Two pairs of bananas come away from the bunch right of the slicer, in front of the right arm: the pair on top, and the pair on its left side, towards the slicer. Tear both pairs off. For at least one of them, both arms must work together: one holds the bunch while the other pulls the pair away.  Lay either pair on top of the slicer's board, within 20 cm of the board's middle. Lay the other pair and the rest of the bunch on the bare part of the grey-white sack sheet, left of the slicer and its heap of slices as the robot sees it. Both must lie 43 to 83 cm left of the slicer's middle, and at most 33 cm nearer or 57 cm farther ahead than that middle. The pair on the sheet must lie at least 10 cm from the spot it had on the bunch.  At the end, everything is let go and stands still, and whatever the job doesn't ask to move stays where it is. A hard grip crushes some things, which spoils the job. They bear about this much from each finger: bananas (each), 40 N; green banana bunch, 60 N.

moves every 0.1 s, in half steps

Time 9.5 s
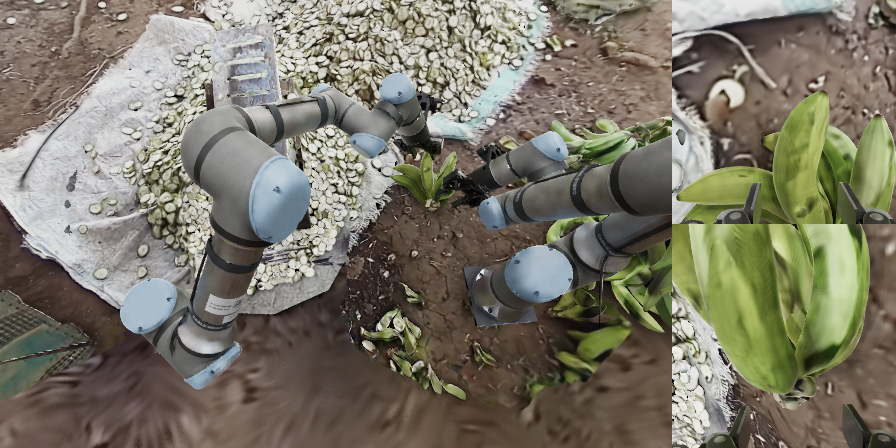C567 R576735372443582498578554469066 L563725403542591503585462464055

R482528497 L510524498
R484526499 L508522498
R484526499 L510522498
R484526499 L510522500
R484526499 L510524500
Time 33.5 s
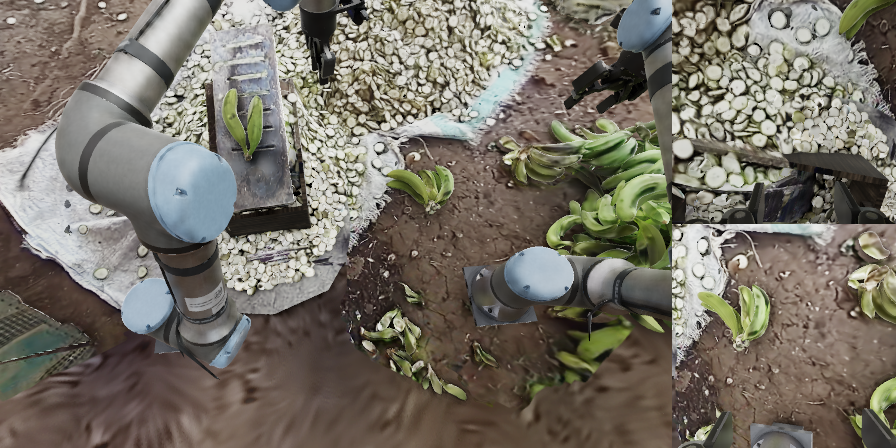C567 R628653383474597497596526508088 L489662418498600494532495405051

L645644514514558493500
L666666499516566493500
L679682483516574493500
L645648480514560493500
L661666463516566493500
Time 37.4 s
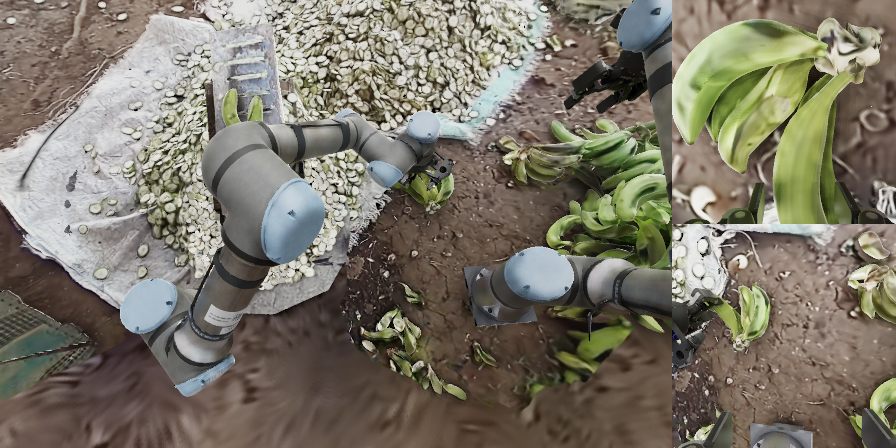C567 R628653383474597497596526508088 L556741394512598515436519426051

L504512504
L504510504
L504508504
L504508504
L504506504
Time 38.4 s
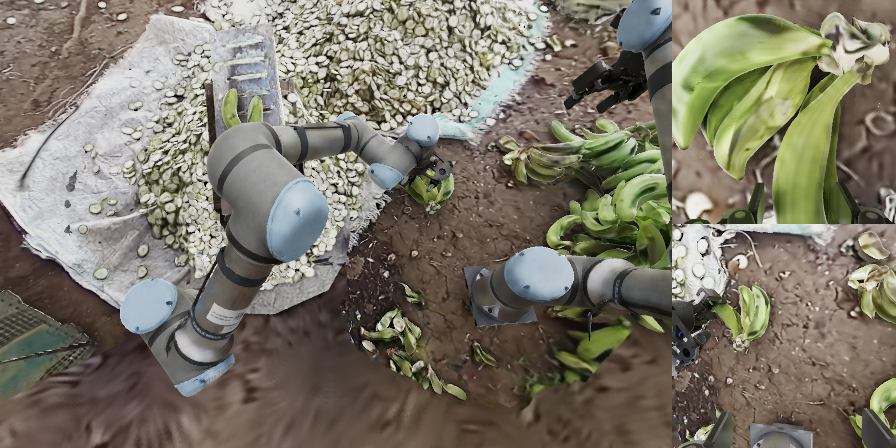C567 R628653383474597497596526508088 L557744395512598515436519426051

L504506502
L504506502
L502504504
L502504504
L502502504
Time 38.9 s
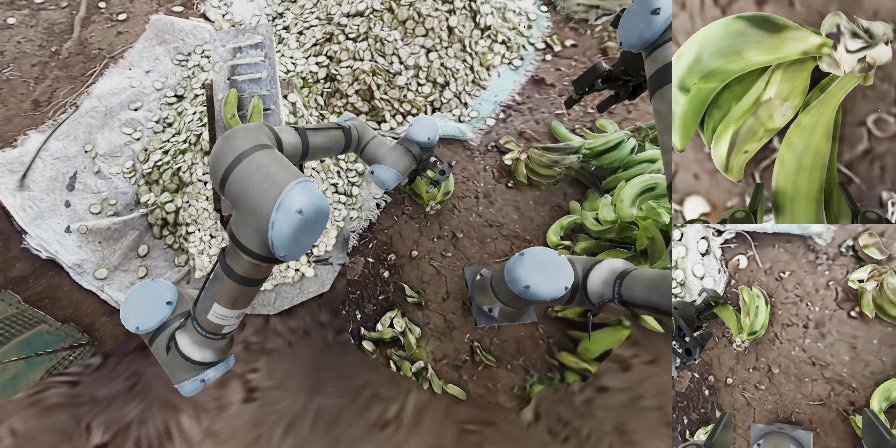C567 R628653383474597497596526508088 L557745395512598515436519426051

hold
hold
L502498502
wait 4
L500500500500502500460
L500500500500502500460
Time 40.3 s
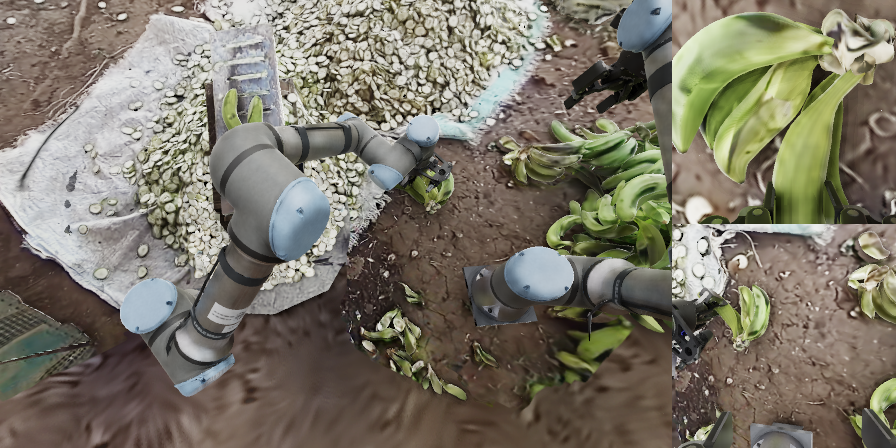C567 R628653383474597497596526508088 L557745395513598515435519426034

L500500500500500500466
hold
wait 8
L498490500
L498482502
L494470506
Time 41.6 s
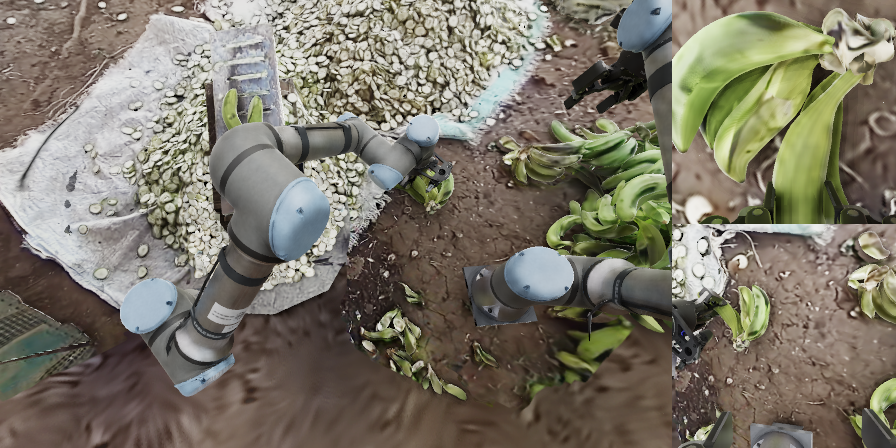C567 R628653383474597497596526508088 L557745395512598515435519426034

L492460510
L491454518
L489452522
L487450527
L487450527
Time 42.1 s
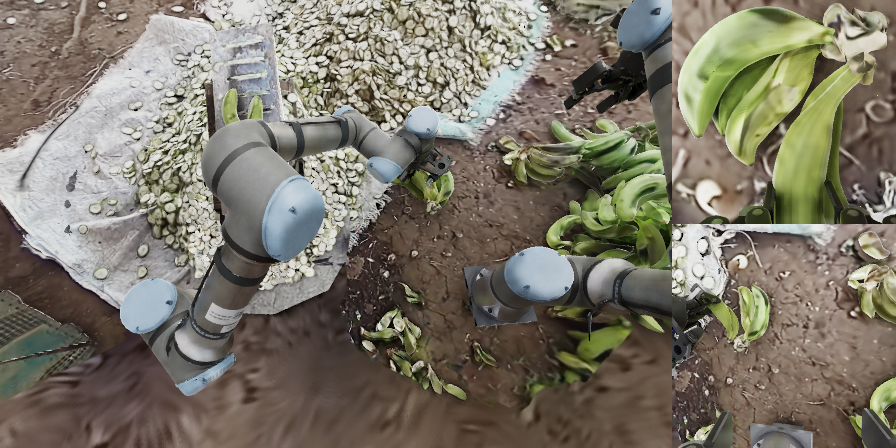C567 R628653383474597497596526508088 L556739397512598515435519426034

L487448527
L487448527
L489446524
L489444522
L485408515
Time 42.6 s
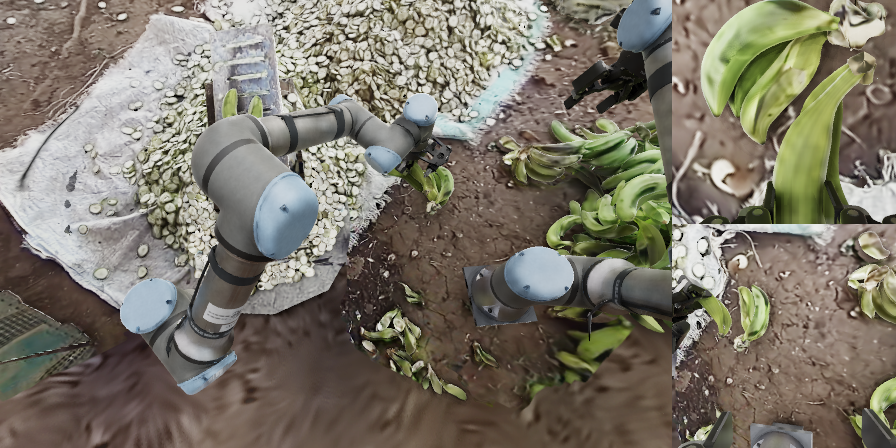C567 R628653383474597497596526508088 L554732400512598515435519426034

L478374507
L458346502498496498490
L438332499496494498490
L446366498496494498490
L424376497492490498490
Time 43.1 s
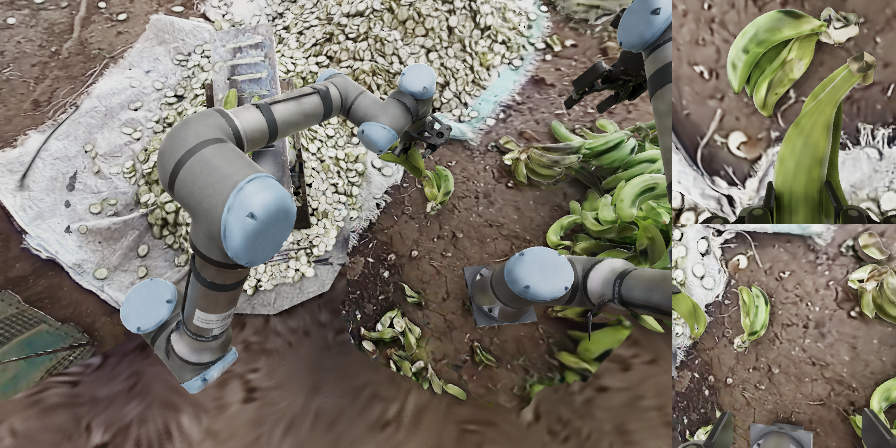C567 R628653383474597497596526508088 L548714400512598514436519425034

L402386496490486498490
L378388495486482499490
L360386496484480499490
L388414497486484499490
L382414497486482499490
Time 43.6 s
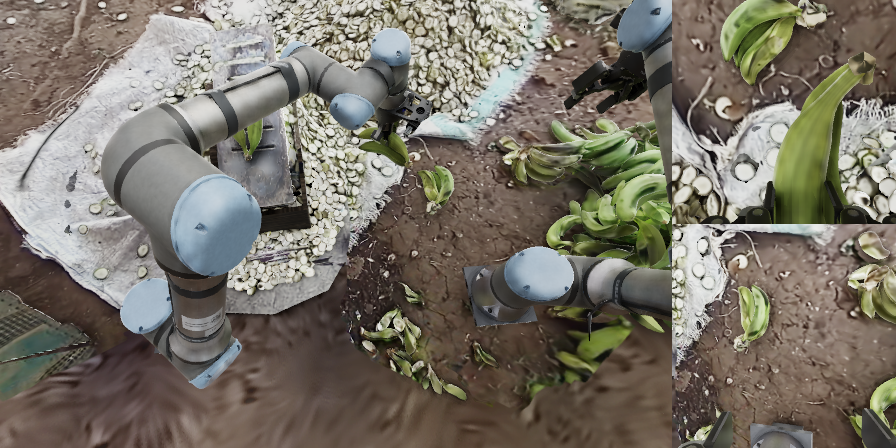C567 R628653383474597497596526508088 L531696400512599508443513419034

L376412497486482497490
L362404496484480497490
L350396496482478497490
L382420497486484499490
L378418497486482499490
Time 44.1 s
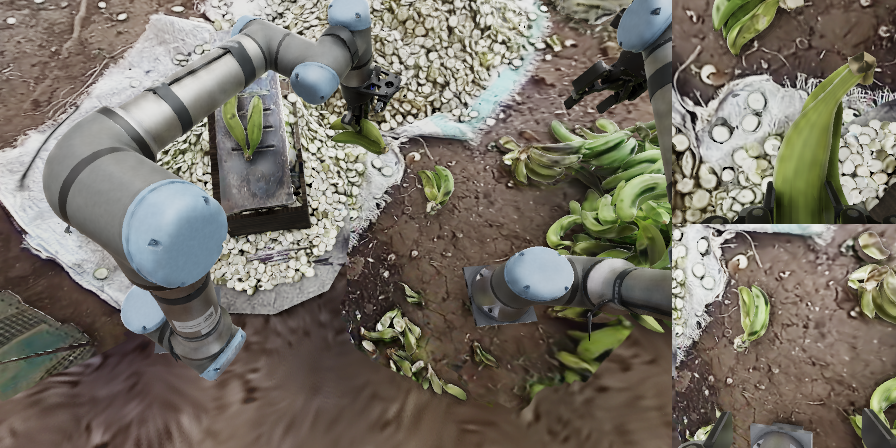C567 R628653383474597497596526508088 L513684399513599501451508413034

L374414495486482499490
L362406496484480499490
L350398494482478497490
L384418497486484499490
L380414497488482496490
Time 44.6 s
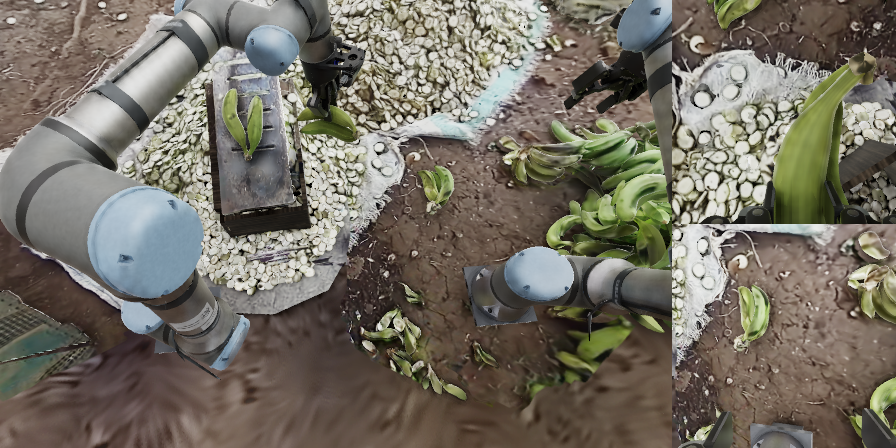C567 R628653383474597497596526508088 L491670399513599494461500408034

L376412497486482497490
L362402498486480497490
L352394496484478497490
L384416497488484498490
L380414497486482499490
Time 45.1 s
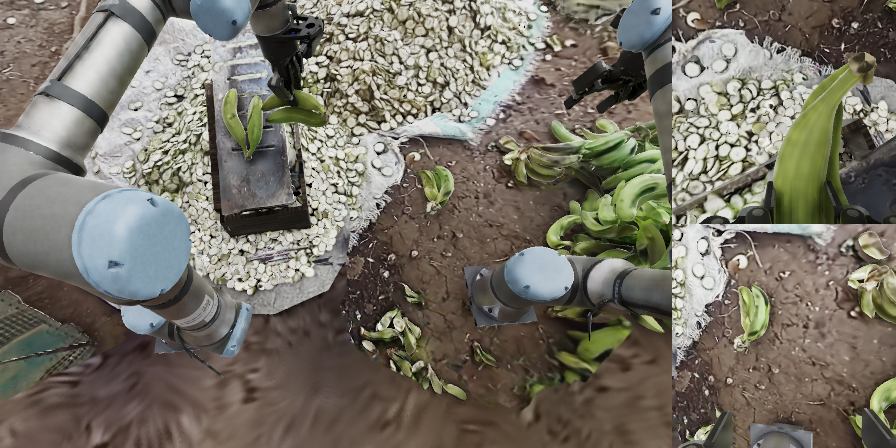C567 R628653383474597497596526508088 L472657398516598488470493405034

L376412497486482499490
L362402496484480499490
L350396496484478497490
L384416497488484498490
L380414495486482497490
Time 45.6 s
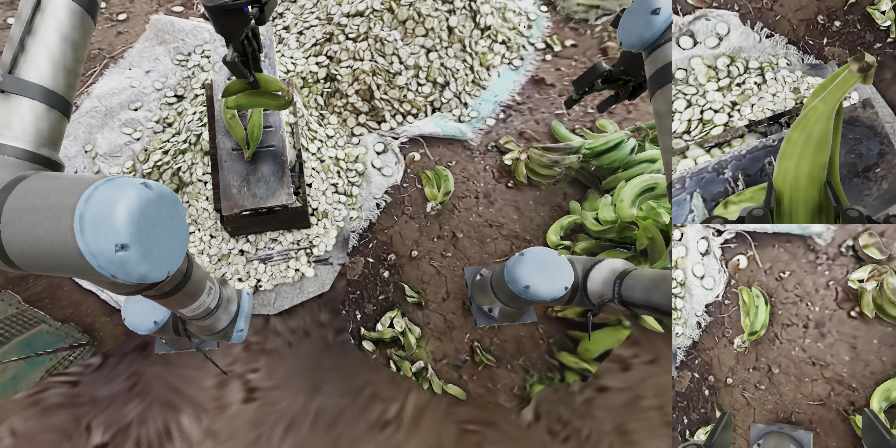C567 R628653383474597497596526508088 L454645398517597482479486403034

L376412495486482499490
L362404496484480497490
L352396496482478497490
L382420497486482499490
L380418497486482499490
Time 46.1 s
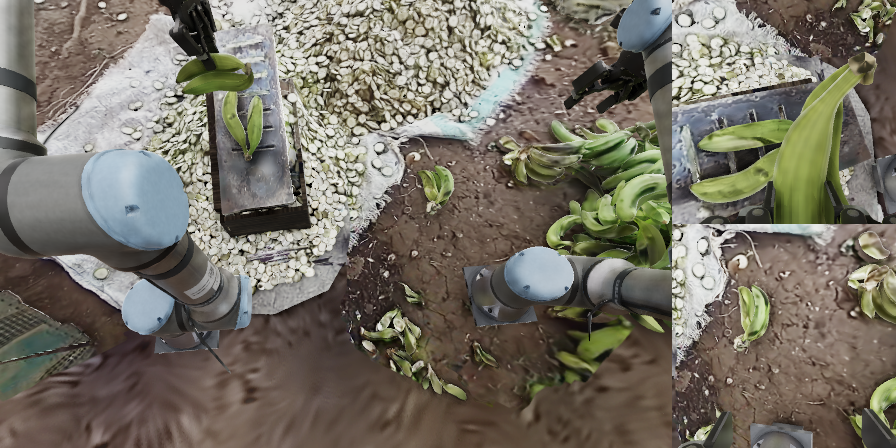C567 R628653383474597497596526508088 L433630397521595475489477403034

L376416495486482499490
L402432496490486498490
L428450497492490498490
L458470498496494500490
L478484499
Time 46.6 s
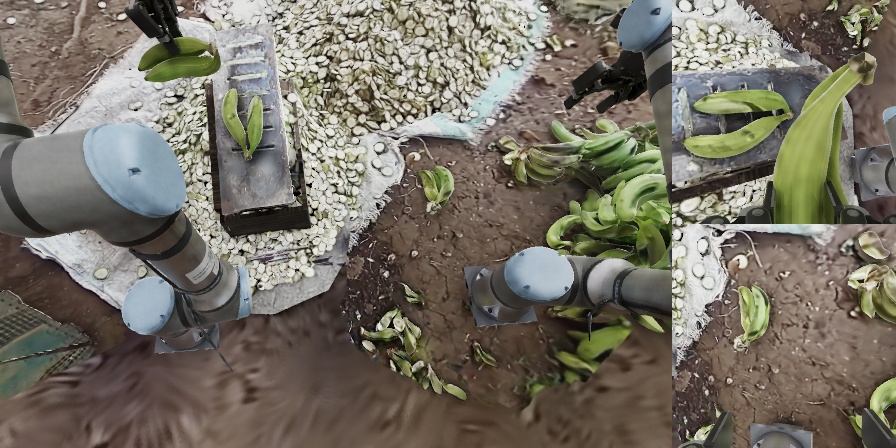C567 R628653383474597497596526508088 L420622397523593472495472404034

L488492500
L494496500
hold
hold
hold
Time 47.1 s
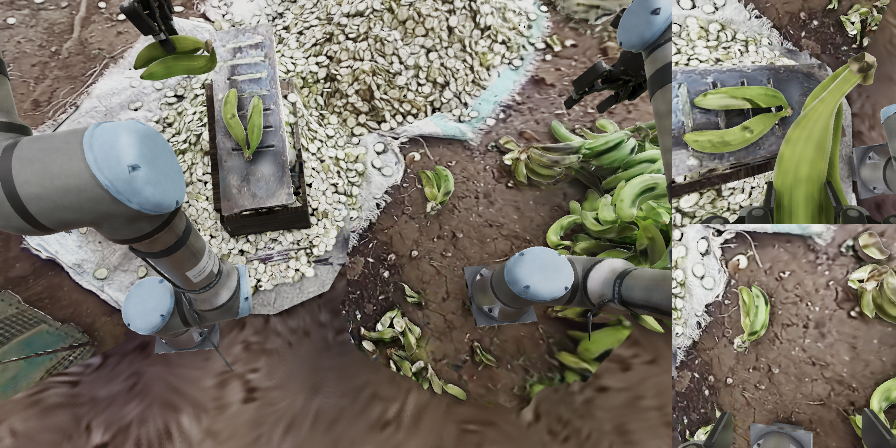C567 R628653383474597497596526508088 L418621397523593472496472404034

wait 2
L485514517
L438550557496494500490
L364610612492488502490
L270684659486480503490
L295666638486482503490
L340630599490486502490
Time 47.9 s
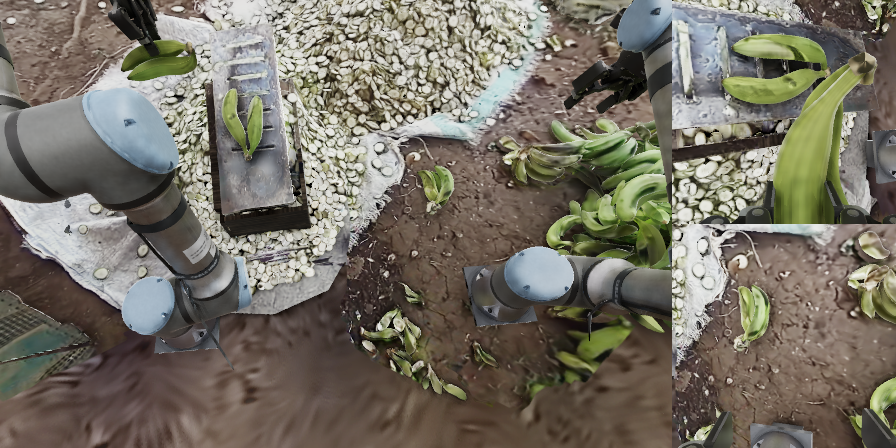C567 R628653383474597497596526508088 L401635411524592470501469405034

L282680601486482503490
L329642573490486502490
L231728583484480501490
L282686559488484500490
L331644539490488500490
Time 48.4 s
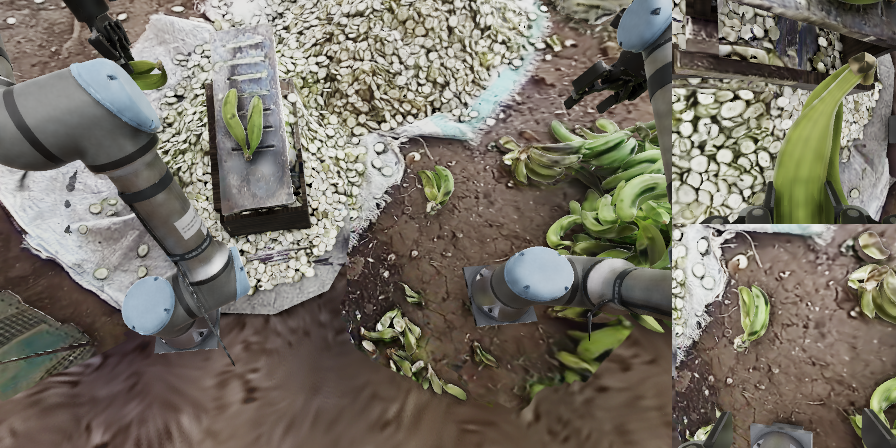C567 R628653383474597497596526508088 L367663426526590466510463408034

L263714522486482499490
L312670512488486498490
L350638504490488498490
L281714479486484497490
L327672477490488496490
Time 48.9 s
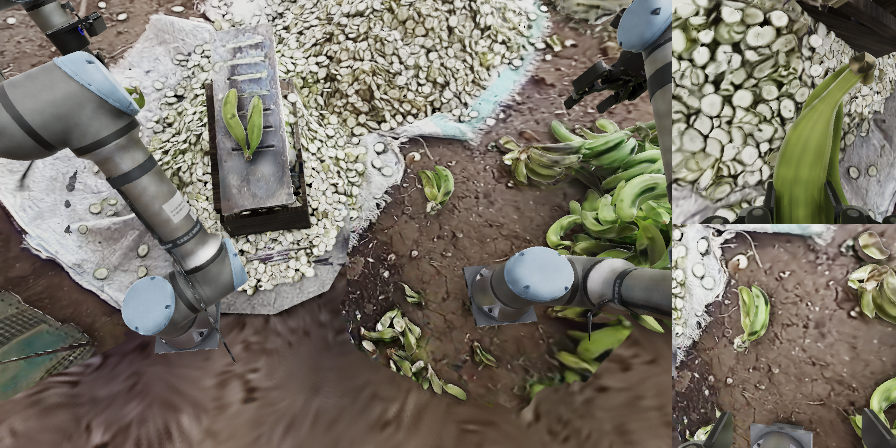C567 R628653383474597497596526508088 L339688428529588463517457411034

L359640478492490498490
L304710444488484496490
L348668452490488496490
L292742410486482495490
L341692422490486494490
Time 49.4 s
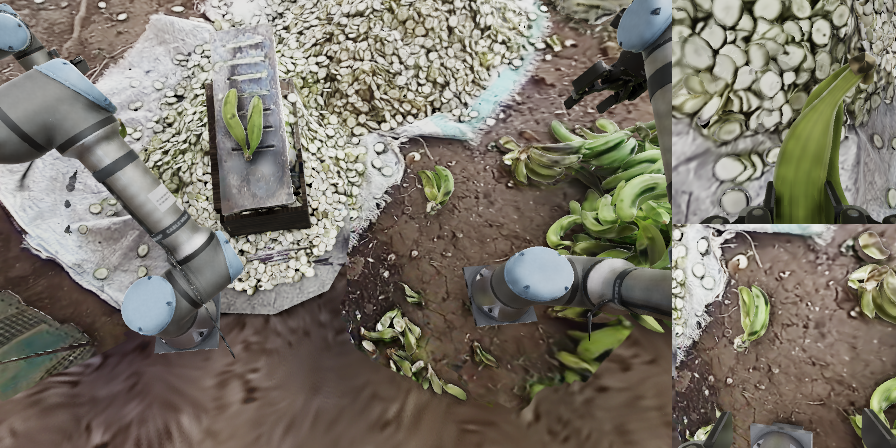C567 R628653383474597497596526508088 L315713422532586461522453415034

L321728393488484494490
L370672413492488494490
L374680401492488494490
L400650412492490494490
L429610433494492496490
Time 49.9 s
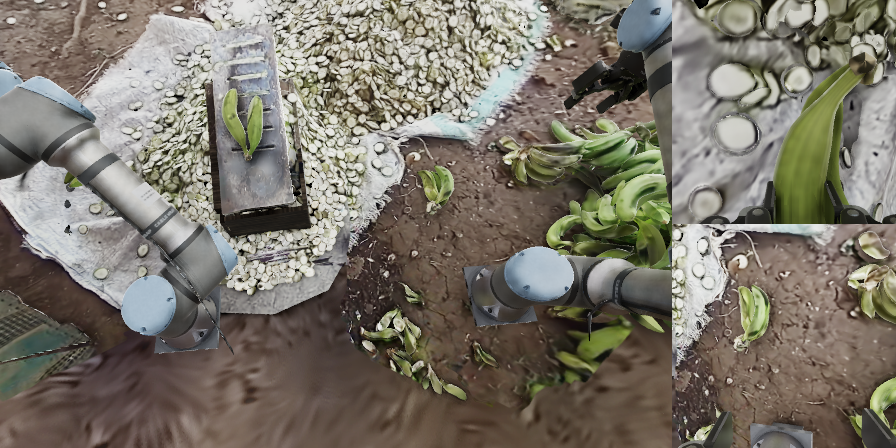C567 R628653383474597497596526508088 L290744407538583459527448419034

L456572456496494496490
L479540475
L491520486
L496510492
L498504496
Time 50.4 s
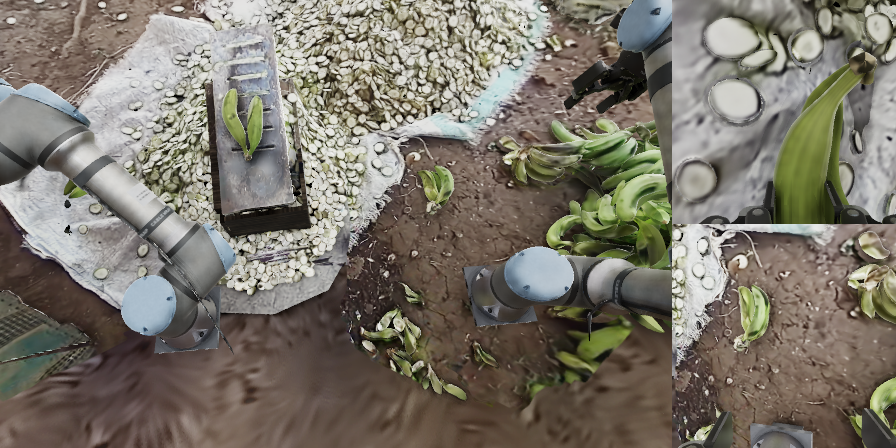C567 R628653383474597497596526508088 L286750403540582458528446420034

hold
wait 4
L500502502
L500504502
L500506502
L500506502
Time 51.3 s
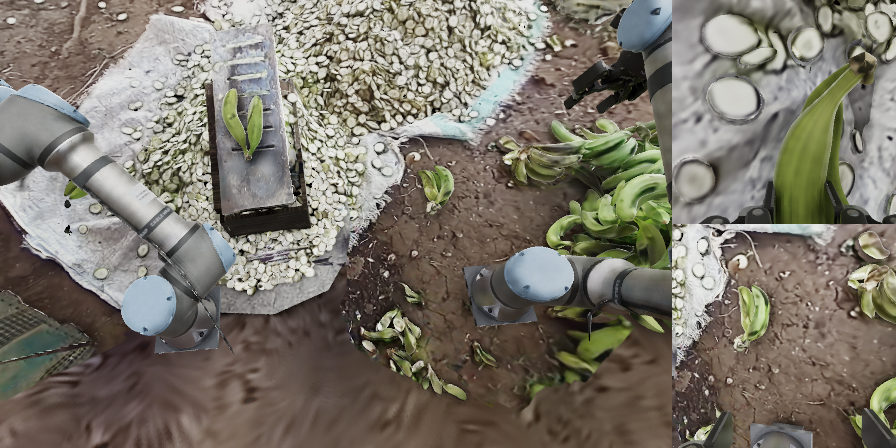C567 R628653383474597497596526508088 L286751403540581458527446421034

L500508502
L500508502
L500508502
L500510500
L502510500
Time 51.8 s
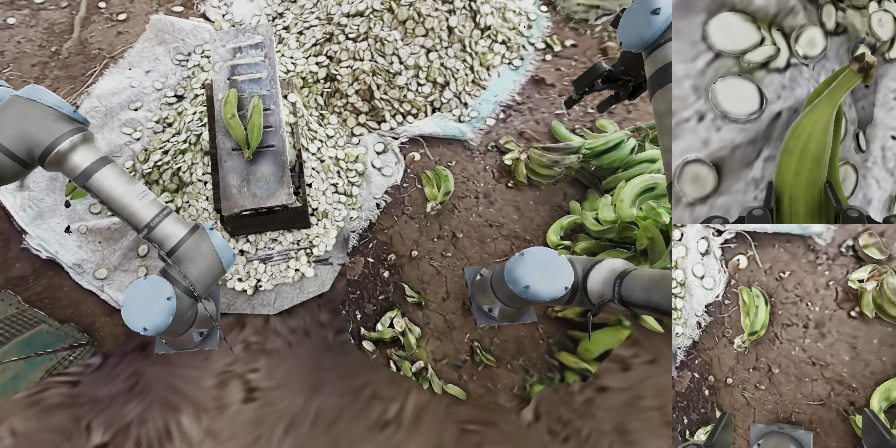C567 R628653383474597497596526508088 L286752403540582458528446420034

L502510500
L502510500
L502510500
L500510500
L500510500
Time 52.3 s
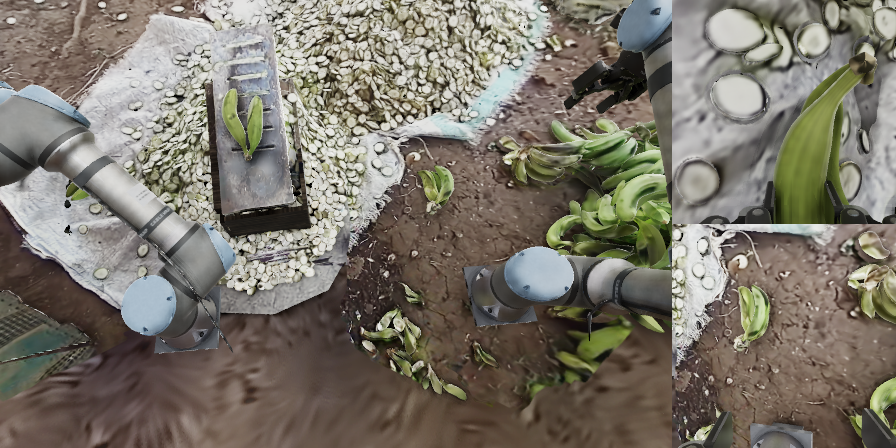C567 R628653383474597497596526508088 L286753403540582458528446420034

L500510500
L500500500
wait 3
L500498500500500500514
L500498500500500500514
L500498500500500500514
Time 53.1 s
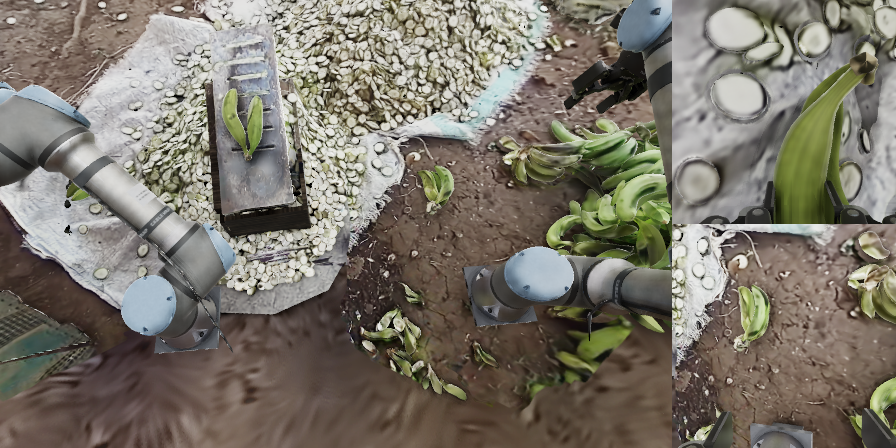C567 R628653383474597497596526508088 L286754403540582458527446420034

L500498500500500500514
L500498500500500500514
hold
hold
hold
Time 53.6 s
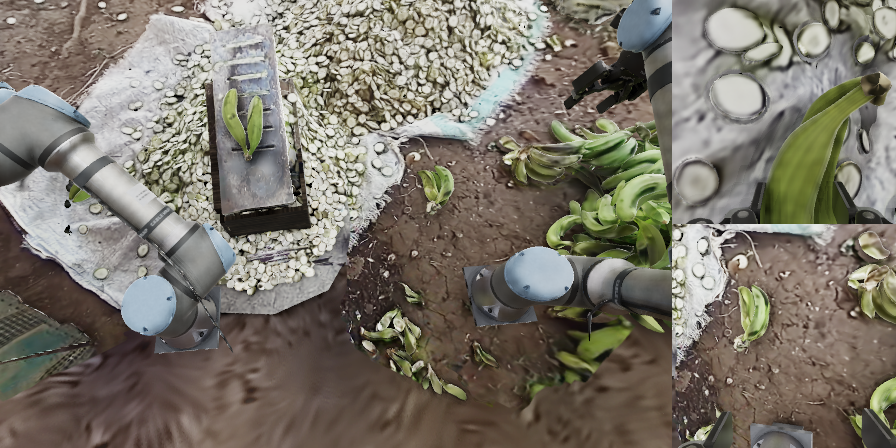C567 R628653383474597497596526508088 L286753403540582458527446421048

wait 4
L487458521
L472416539
L492378546502496502500
L518356547504492502500
L565358531506488504500
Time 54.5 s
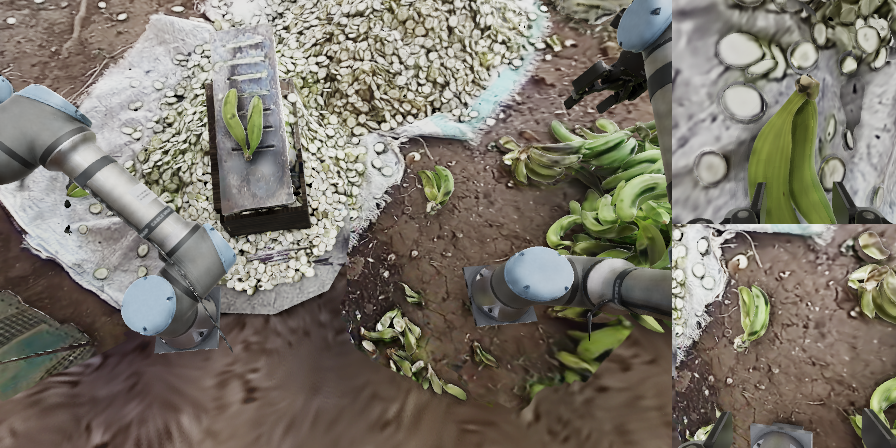C567 R628653383474597497596526508088 L285741408540582460529447420048

L601358518508484506500
L630370505508482506500
L610408500506486504500
L618414495506486504500
L626414493508484504500
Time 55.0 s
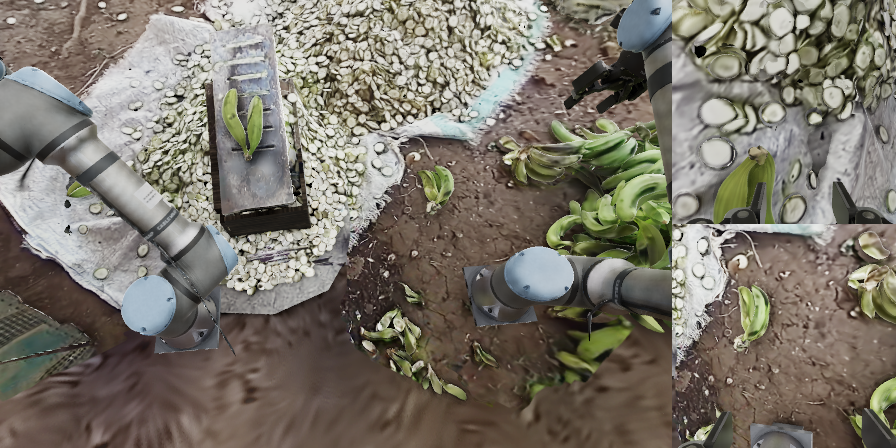C567 R628653383474597497596526508088 L301722409541585466537451421048

L640406490508484504500
L652398488508482506500
L620422489506486504500
L624420489506486504500
L628418489508484504500
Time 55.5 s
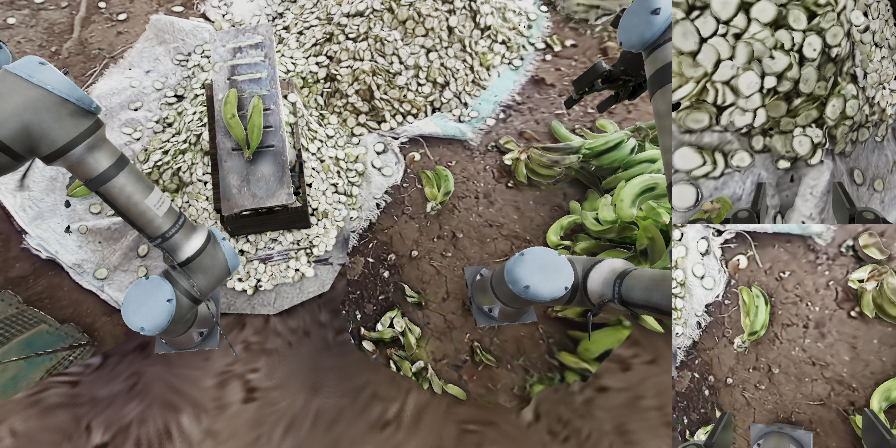C567 R628653383474597497596526508088 L320709408541587473544455422048

L642408490508484506500
L652400488508482506505
L620424491506486504505
L624422489506486504505
L628418489508484504506
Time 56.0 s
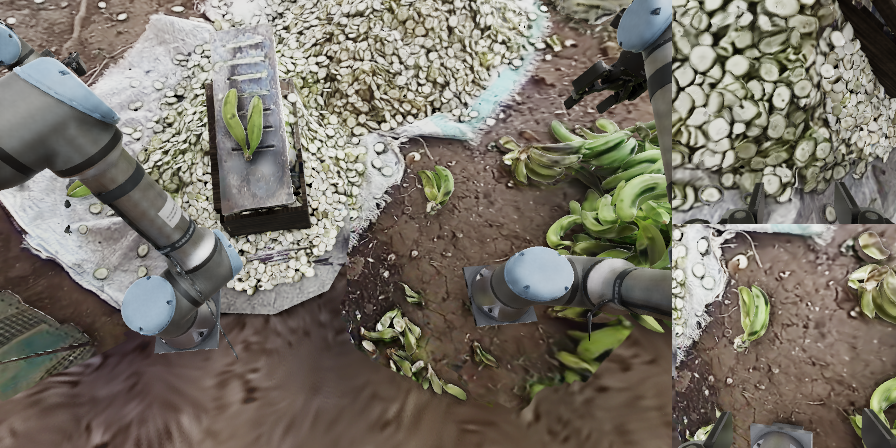C567 R628653383474597497596526508088 L340695407541589480552460425052

L640408488508482506500
L652400488508482506500
L620422491506486504500
L624420489506486504500
L628418489508484504500
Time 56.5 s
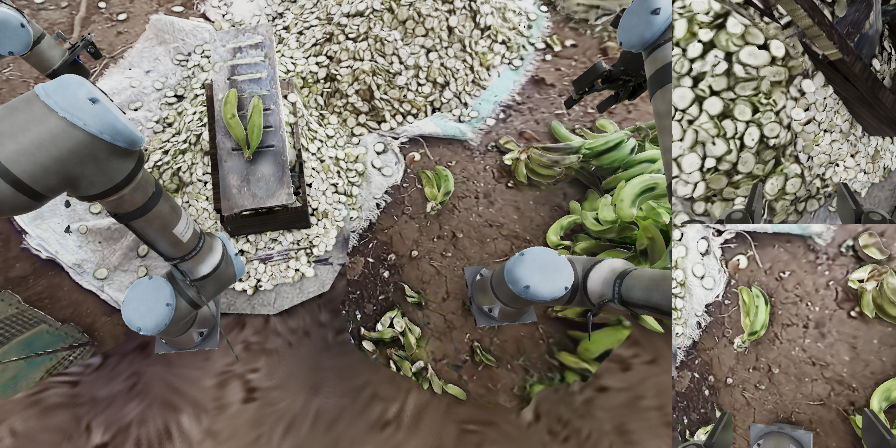C567 R628653383474597497596526508088 L359681405539591487559464428054

L640408488508484504500
L652400488508482506500
L620424489506486504500
L622422489506486504500
L626418489506484504500
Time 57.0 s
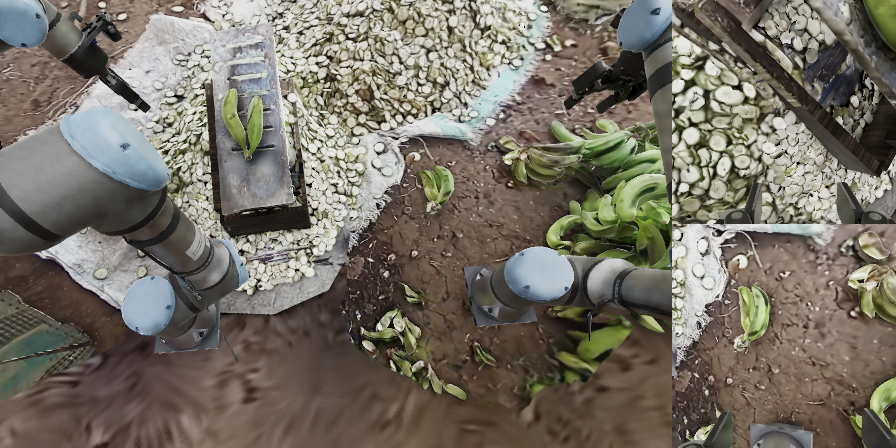C567 R628653383474597497596526508088 L379668404538592494566469431054

L640408488508484504500
L652400486508482506500
L620422489506486504500
L622420487506486504500
L626416489508484504500
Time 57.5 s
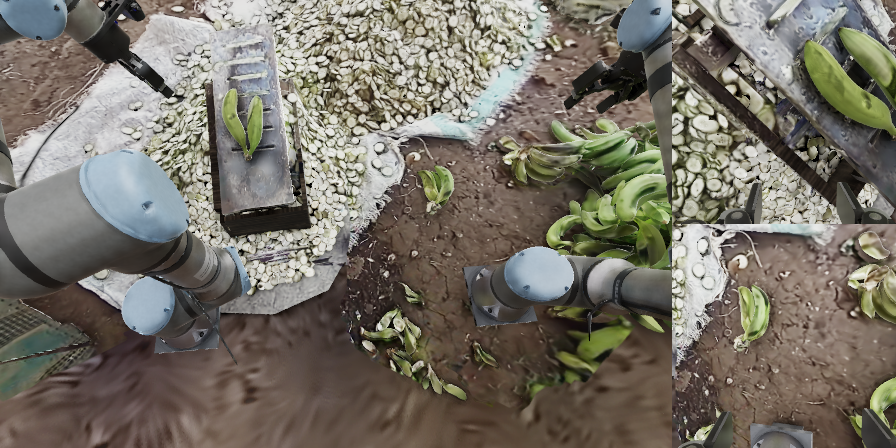C567 R628653383474597497596526508088 L399655402535594501572473436054

L638406488508482506500
L650398488508482506505
L618420491506486504505
L622418491508486504505
L626414491508486504506
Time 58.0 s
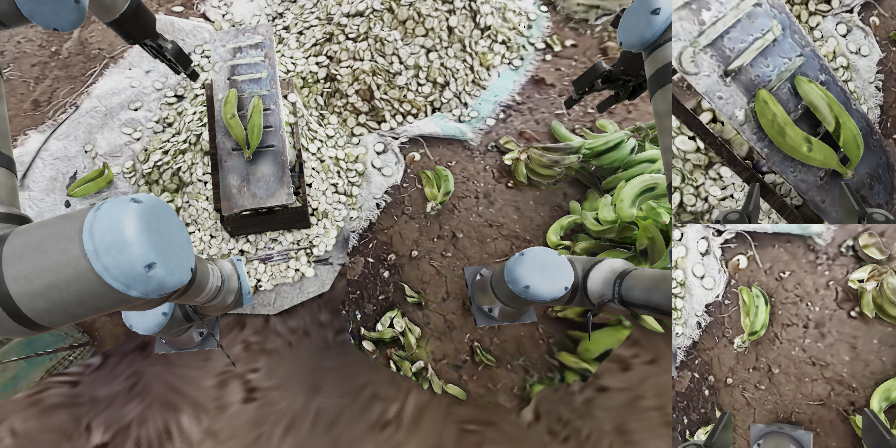C567 R628653383474597497596526508088 L418641401533594508578478441058

L638406490508484506500
L610424492506486504500
L578448493504490504500
L544470496502494502500
L522486499
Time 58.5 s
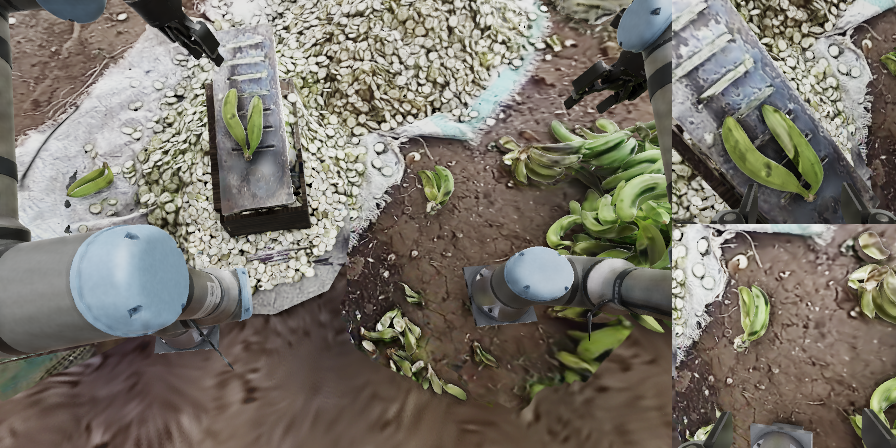C567 R628653383474597497596526508088 L433631400530595512582481445060

L510494500
L506498500
hold
hold
hold
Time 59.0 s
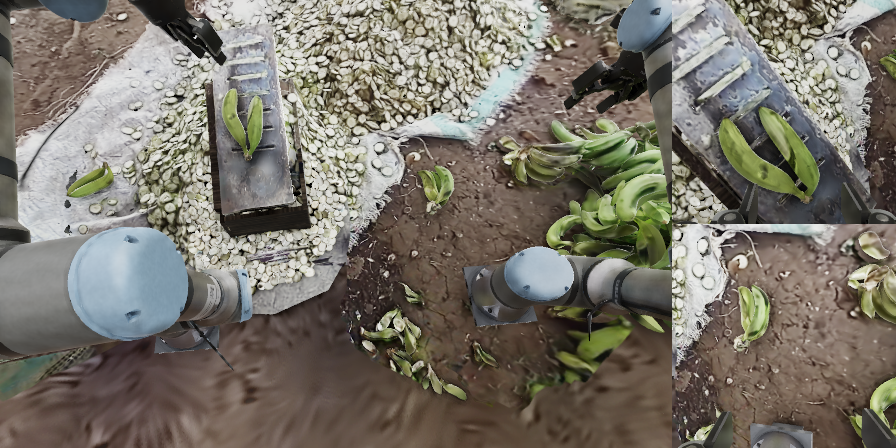C567 R628653383474597497596526508088 L434630400530595513582482446060

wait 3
L502504506
L513512517500498502500
L530526537498498504500
L556544560496496508500
L587566581494494510500
L622586599495490514500
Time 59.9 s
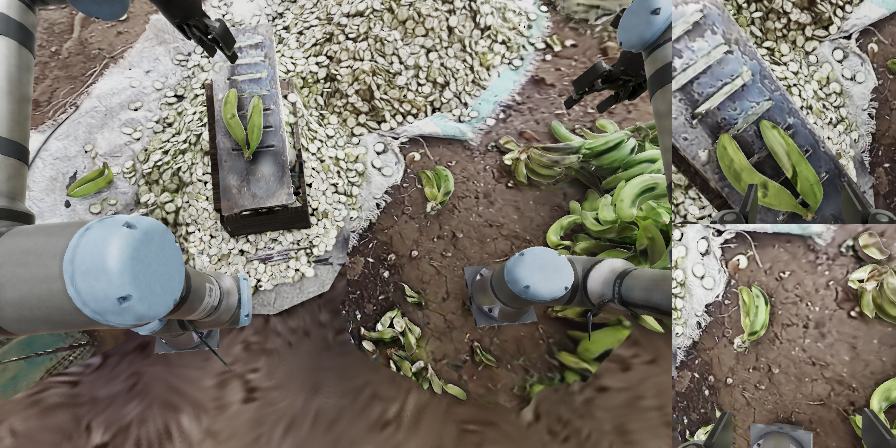C567 R628653383474597497596526508088 L440636406527596512583483447060

L663610611495488516500
L705634616497486518500
L670610587499488514500
L703626580503488516500
L739646566505486516500
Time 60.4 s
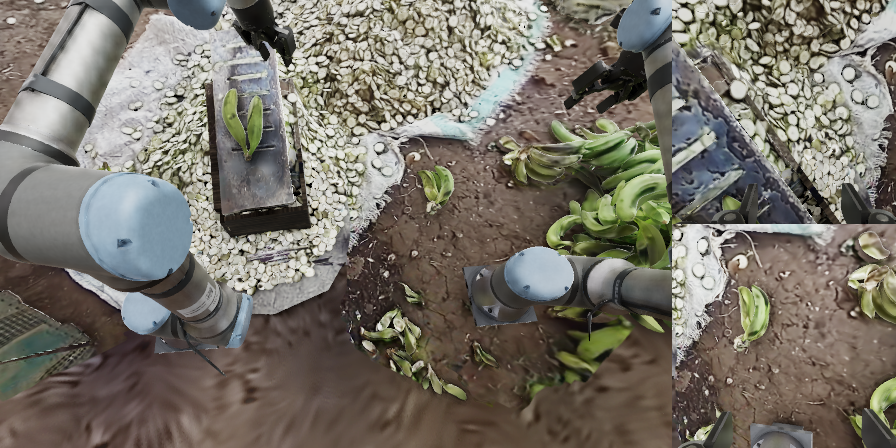C567 R628653383474597497596526508088 L463651421519598511587489452060

L698620548504488512500
L742646532508486512500
L681610517506490508500
L728638499510486508500
L674606493508490506500
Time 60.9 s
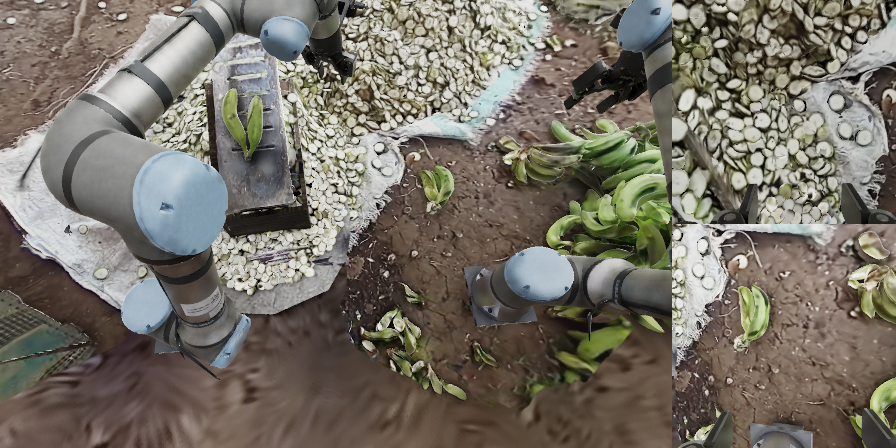C567 R628653383474597497596526508088 L498673427511598516591496458060

L725638471512488506500
L673606473510490504500
L722640447512488502500
L670608453510490500500
L711640423512488500500
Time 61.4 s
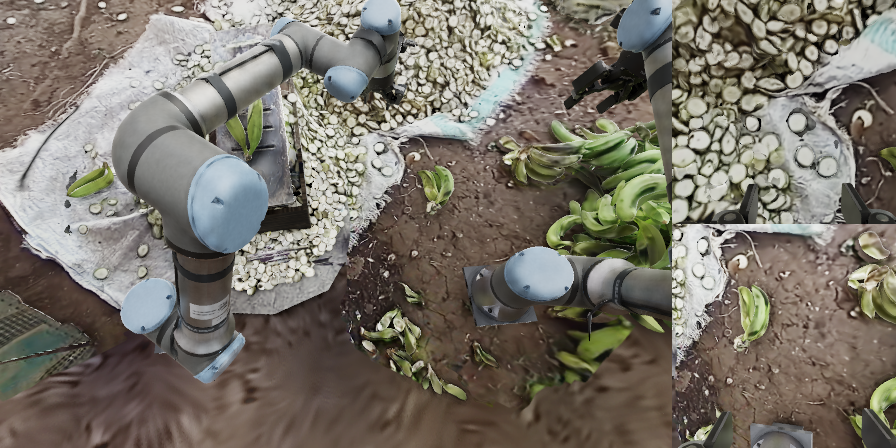C567 R628653383474597497596526508088 L527691422508597522593500464060

L662608435510490500500
L696636404514488497500
L715656375516488495500
L674628393514490495500
L681638373514490493500
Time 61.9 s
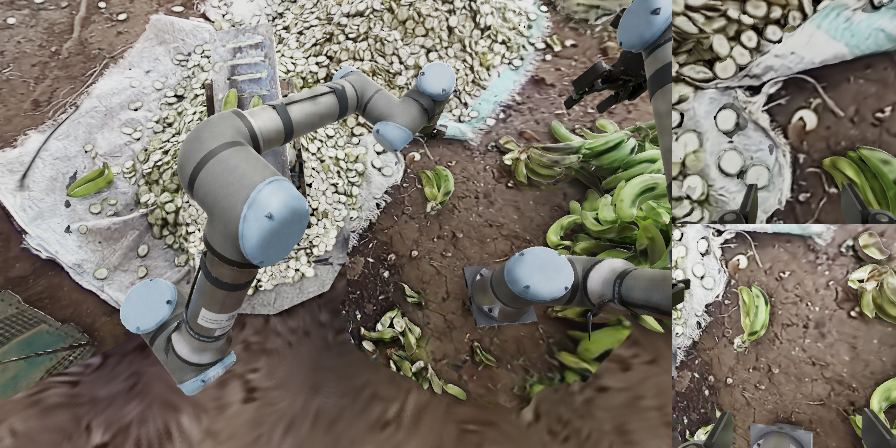C567 R628653383474597497596526508088 L556712408508595529595501469060

L671636363514490491500
L630606389510492494500
L621604385510492492500
L600590396508494494500
L579572415506494494500
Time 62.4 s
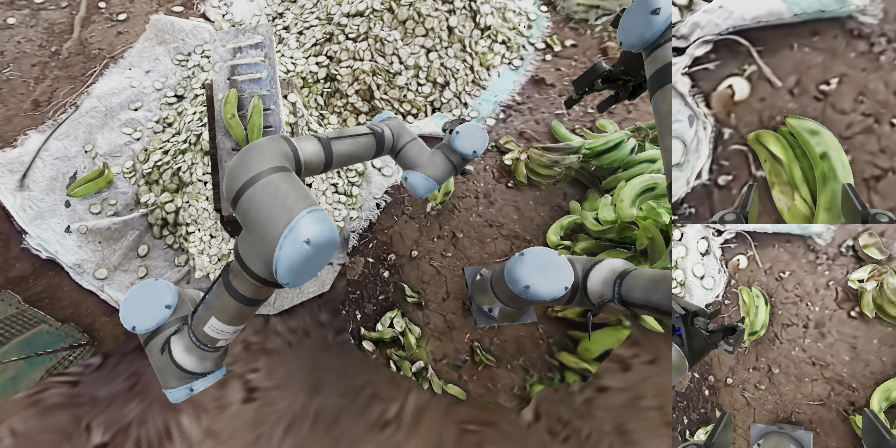C567 R628653383474597497596526508088 L576729391510593534596499473060

L556550440504496496500
L533530463
L519516479
L510508490
L506502494
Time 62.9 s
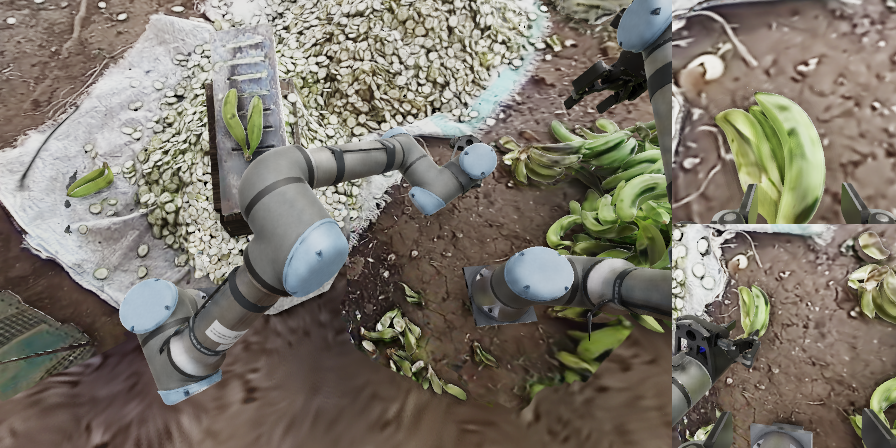C567 R628653383474597497596526508088 L581734385511593536597498474060

L504500498
hold
hold
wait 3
L500508502
L500516504
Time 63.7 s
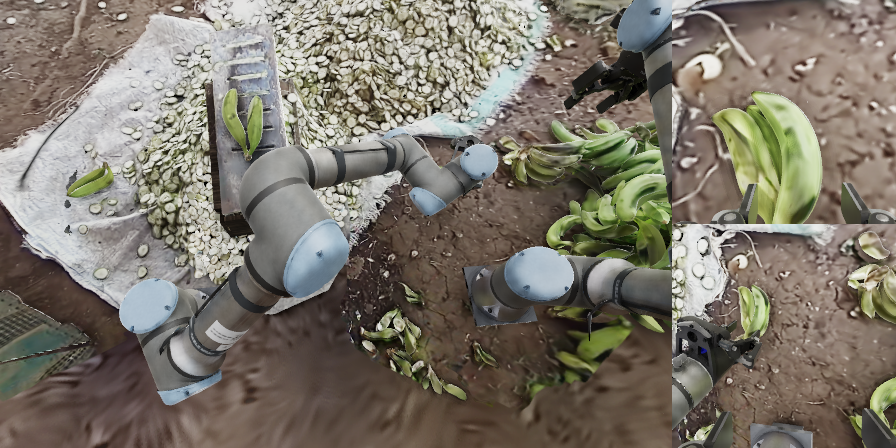C567 R628653383474597497596526508088 L582734385511593536597498475060

L502524506
L504528506
L506530508
L506530508
L506530508
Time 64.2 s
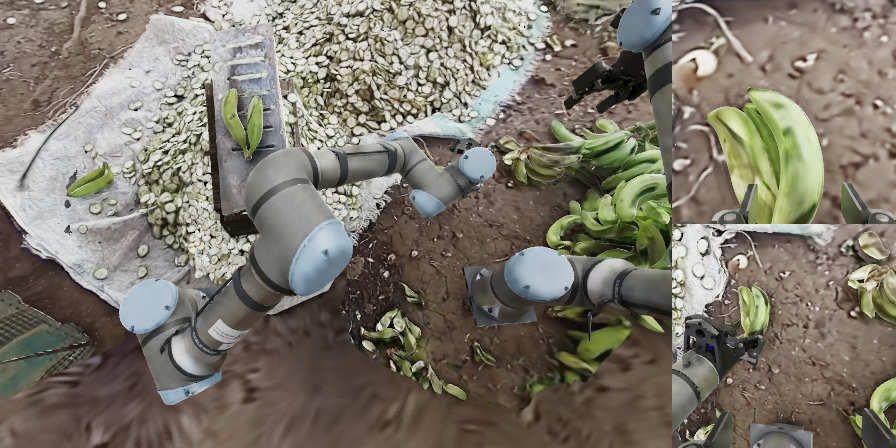C567 R628653383474597497596526508088 L582737385511593536597498475060

L504526508
L504524508
L502522508
L502520508
L502518508
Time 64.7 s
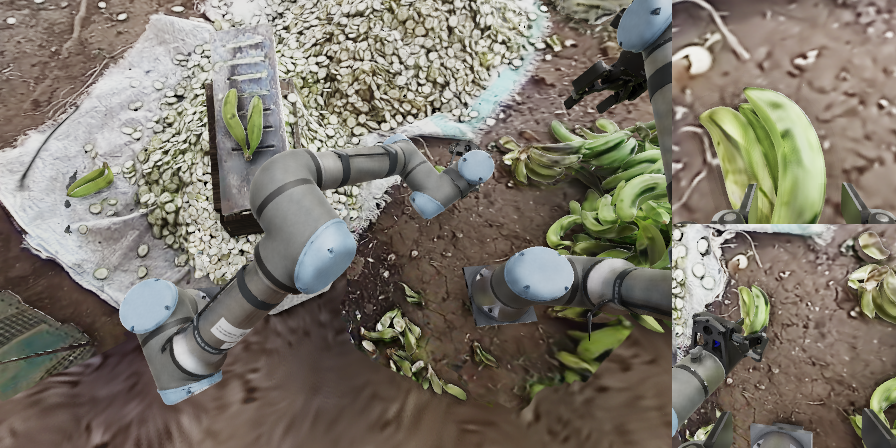C567 R628653383474597497596526508088 L583741386511593536597499475060

L502518508
L502516508
L502514508
L502514508
L502512506
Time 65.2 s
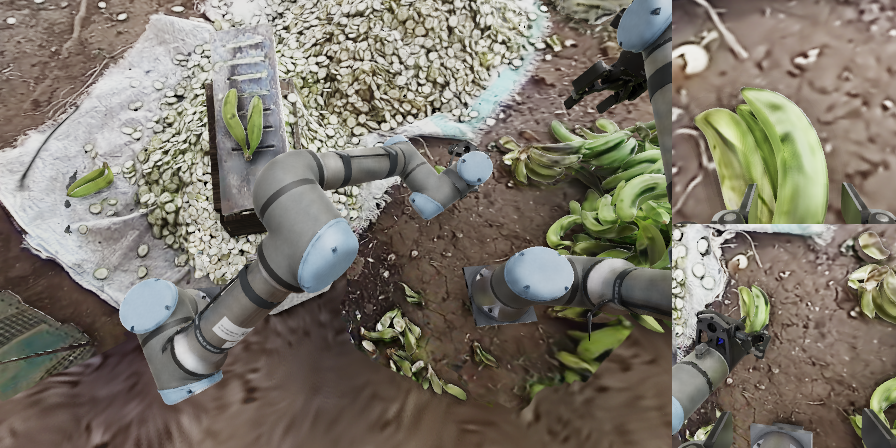C567 R628653383474597497596526508088 L583744387511593536597499475060

L502510506
L502510506
L502508504
L500508504
L500508504
